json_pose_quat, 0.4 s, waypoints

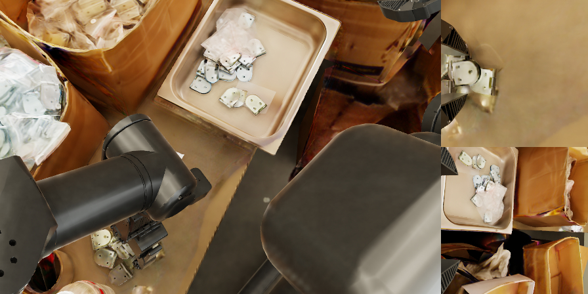R 264 -443 241, 77 30 -57, 37 -93 0, 94. L 307 164 20, 7 35 -93, -98 20 0, 49. Camera 126 112 915, 20 -22 -95, -74 -67 0
{"right": {"position": [0.264, -0.443, 0.241], "rotation": [0.085, -0.870, -0.167, -0.456], "gripper": 0.094}, "left": {"position": [0.307, 0.164, 0.020], "rotation": [0.141, -0.623, 0.761, 0.115], "gripper": 0.049}}

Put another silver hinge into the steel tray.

{"left": {"position": [0.308, 0.164, 0.022], "rotation": [0.142, -0.623, 0.761, 0.114], "gripper": 0.021}}
